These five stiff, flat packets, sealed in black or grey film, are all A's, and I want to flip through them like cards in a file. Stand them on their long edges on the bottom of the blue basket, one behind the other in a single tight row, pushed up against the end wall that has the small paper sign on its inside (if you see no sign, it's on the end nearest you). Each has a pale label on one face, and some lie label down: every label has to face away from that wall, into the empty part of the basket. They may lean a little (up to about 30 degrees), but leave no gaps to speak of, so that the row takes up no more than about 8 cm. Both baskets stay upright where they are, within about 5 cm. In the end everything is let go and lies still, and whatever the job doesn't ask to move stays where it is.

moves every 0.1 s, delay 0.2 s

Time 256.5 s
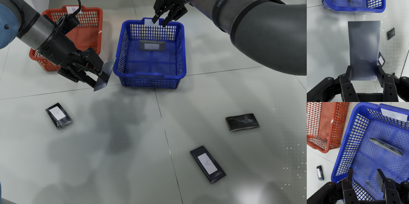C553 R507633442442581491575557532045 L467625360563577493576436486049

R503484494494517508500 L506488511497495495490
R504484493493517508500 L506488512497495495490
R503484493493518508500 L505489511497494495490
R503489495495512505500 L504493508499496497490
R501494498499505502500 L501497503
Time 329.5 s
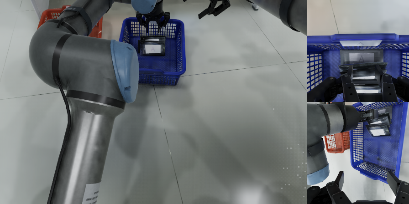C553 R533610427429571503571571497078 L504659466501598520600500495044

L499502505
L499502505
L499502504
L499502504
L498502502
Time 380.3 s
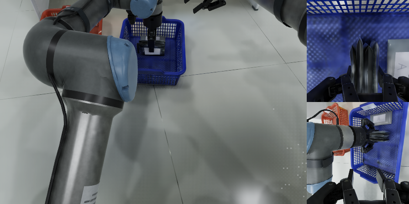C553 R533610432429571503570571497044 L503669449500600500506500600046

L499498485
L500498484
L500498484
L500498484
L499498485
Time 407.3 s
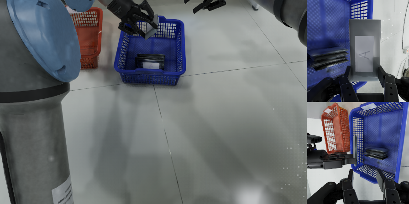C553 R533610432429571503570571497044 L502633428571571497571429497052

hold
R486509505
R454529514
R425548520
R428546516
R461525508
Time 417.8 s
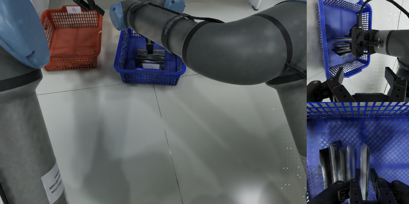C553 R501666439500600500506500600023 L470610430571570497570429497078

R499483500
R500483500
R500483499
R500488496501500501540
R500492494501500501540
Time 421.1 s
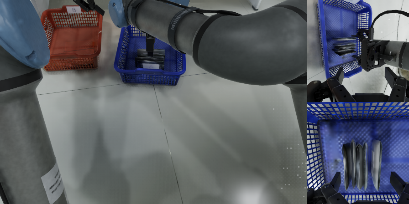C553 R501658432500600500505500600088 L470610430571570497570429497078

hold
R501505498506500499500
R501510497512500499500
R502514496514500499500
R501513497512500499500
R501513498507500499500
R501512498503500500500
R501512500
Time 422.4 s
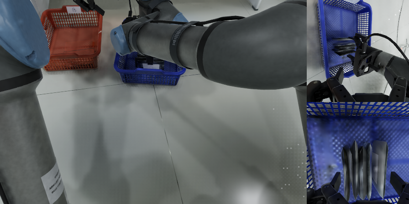C553 R501665431500598518505482598088 L470610430571570497570429497078

R501507505498500500500
R501508503496500500500
R501509501494500500500
R501508500494500500500
R501507500494500500500
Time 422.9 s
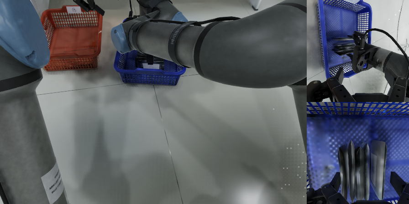C553 R501667432500599516505484599088 L470610430571570497570429497078

R501507499495500500500
R501508499495500500500
R501507499496500500500
R501507500496500500500
R501506500496500500500
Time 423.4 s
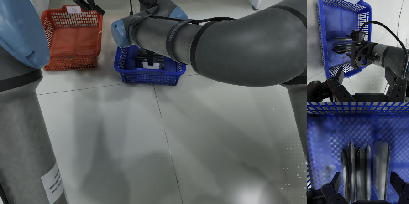C553 R501669432500600507505493600088 L470610430571570497570429497078

R501506500496500500500
R501506499496500500500
R502507499497500500500
R502505500
R501504500499500500490
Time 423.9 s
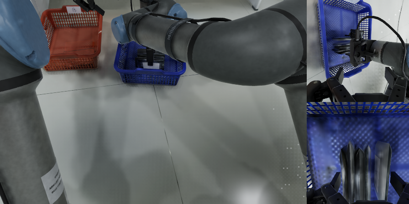C553 R501670432500600501505499600088 L470610430571570497570429497078

R501503500499500500490
R501504499499500500481
R501503500500500500490
R501503500500500500481
R501502500500500499490
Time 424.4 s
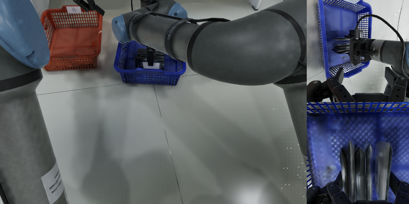C553 R502671432500600500505500600078 L470610430571570497570429497078

R500501500500500499460
R500501500500500500460
R500501499500500500460
R500501499499500500460
R500500499
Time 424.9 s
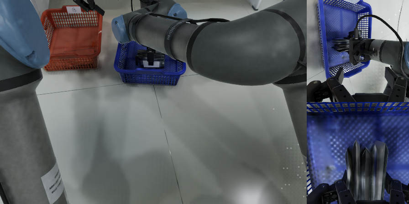C553 R502671432500600500505500600060 L470610430571570497570429497078

R500499499
R500497499
R500496500
R500496500
R500496501
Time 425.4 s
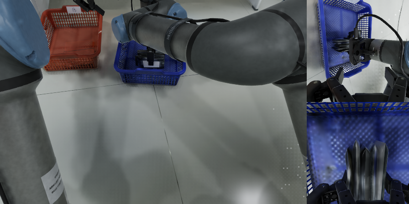C553 R502671432500600499505501600060 L470610430571570497570429497078

R499497500
R499497501
R499497500
R500498500
hold
hold
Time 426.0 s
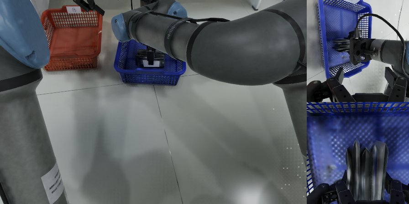C553 R502670432500600499505501600060 L470610430571570497570429497078

hold
R500499505
R500498511
R501498515
R502501515
R502502515
R502502515
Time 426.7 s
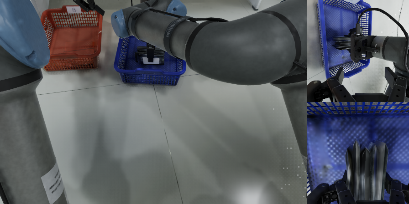C553 R502669435500600500505500600060 L470610430571570497570429497078

R502502515501500500490
R502502515
R502503515
R502503516
R502503515
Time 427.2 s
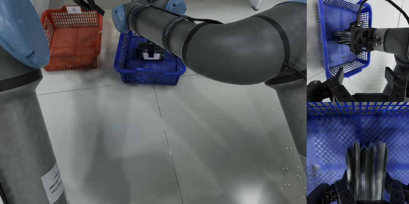C553 R502669442500600501505499600060 L470610430571570497570429497078

R502502515
R502503515
R502503515
R502503510
R502503508
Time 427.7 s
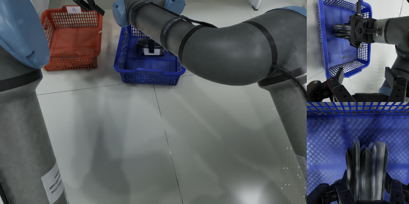C553 R502669449500600501505499600060 L470610430571570497570429497078

R502503508
R502503510
R502502509
R502502508
R501503508
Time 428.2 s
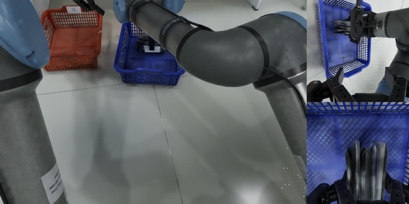C553 R503669453500600501505499600060 L470610430571570497570429497078

R501503507
R501503505
R502503504501500500490
R502503504
R502503505
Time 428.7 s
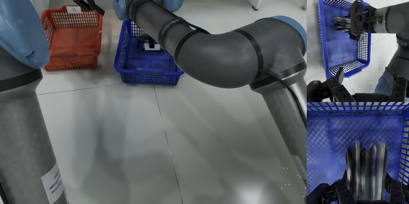C553 R503669456500600501505499600060 L470610430571570497570429497078

R501500505
R501503504
R501503504
R502503503
R502504503
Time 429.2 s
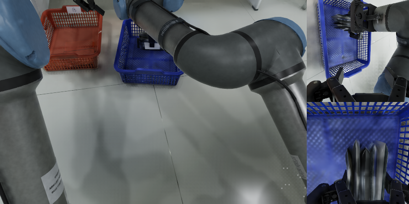C553 R503669458500600502505498600060 L470610430571570497570429497078

R502504502
R501504503
R501504502
R501504503
R502504502
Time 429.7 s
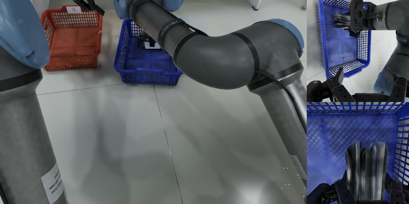C553 R503669459500600502505498600060 L470610430571570497570429497078

R502504502
R502505502
R501505503
R501504503
R501504502
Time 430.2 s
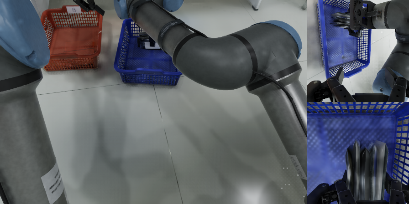C553 R503670460500600502505498600060 L470610430571570497570429497078

R502504501
R502504501
R501503501
R501503501
R501503500
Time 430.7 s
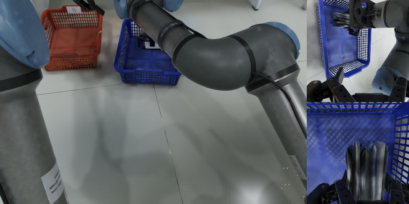C553 R503670461500600502505498600060 L470610430571570497570429497078

R501503500
R501502500
hold
hold
hold
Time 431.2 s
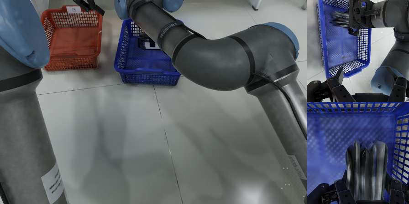C553 R503671461500600502505498600060 L470610430571570497570429497078

hold
R500500499500500500514
R500500499500500500505
R500500498500500500511
R499499498500500500506
R499498499500500500505
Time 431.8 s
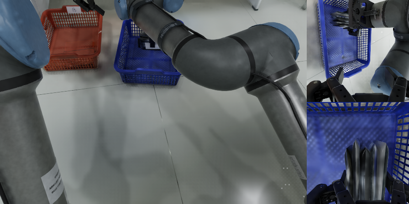C553 R503671461500600502505498600065 L470610430571570497570429497078

R499497500
R499497500
hold
R499494500
R499489500
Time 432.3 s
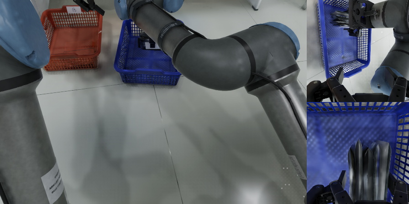C553 R503671460500600502505498600071 L470610430571570497570429497078

R500485500
R500483500
R500482500
R500482501
R500483500
R500483500500502500500
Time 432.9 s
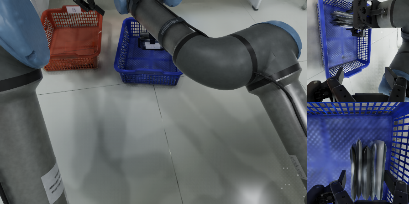C553 R503665460500600501505499600071 L470610430571570497570429497078

R500487497501510501500
R499490495502517502500
R499496492502522502500
R498497493502522502500
R498498493502522502474
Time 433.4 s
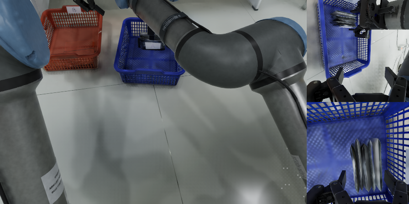C553 R503660459499600503519497598071 L470610430571570497570429497078

R499498493502522502474
R499498493502522502475
R499498493502522502491
R499498493502522502500
R499498493502522502500
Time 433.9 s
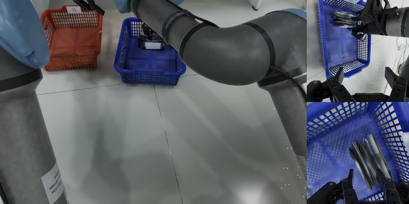C553 R503659456498600507552496585044 L470610430571570497570429497078

R499498493502522502500
R499498493502522502500
R499498493502522502500
R499498493502521502500
R500499495501514502500
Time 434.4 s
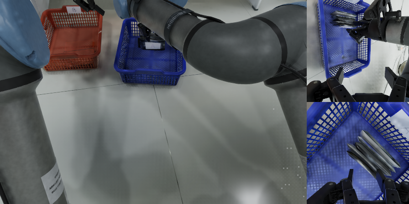C553 R502659453498599510578495562044 L470610430571570497570429497078

R500499496501513502500
R499499496501513501500
R500498495501514501500
R499498495501512501500
R500499496501512501500
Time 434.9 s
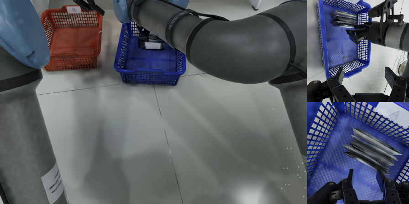C553 R502658451498599513591497542044 L470610430571570497570429497078

R499499496501512501500
R499499497501510501500
R500499497501509501500
R500499498501509501500
R500499497501509501500
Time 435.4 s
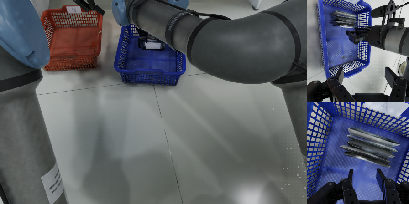C553 R502658449499599514597497525044 L470610430571570497570429497078

R499499497501508501500
R500499497501508501500
R500499498500506501500
R500499498500506501500
R499499498500507500500
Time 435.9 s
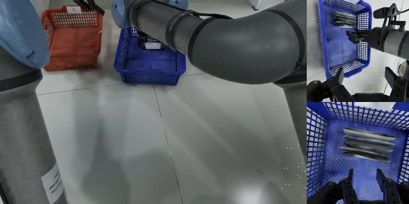C553 R502658448500599516599498512044 L470610430571570497570429497078

R499499498501508500500
R499499497501508500500
R500499497501508501500
R500499498501507501500
R500499499500503501500
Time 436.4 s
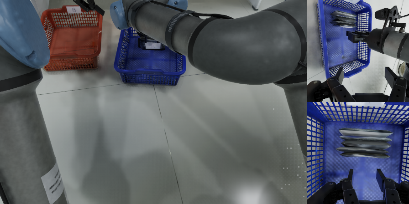C553 R502658447501599517600499499044 L470610430571570497570429497078

hold
hold
hold
hold
R500505501
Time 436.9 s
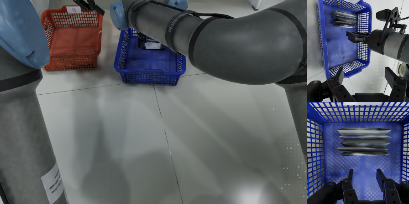C553 R502657446501599517600500495044 L470610430571570497570429497078

R500511502
R500516503
R501519502
R501519501
R501519501
R501519501
R501519502
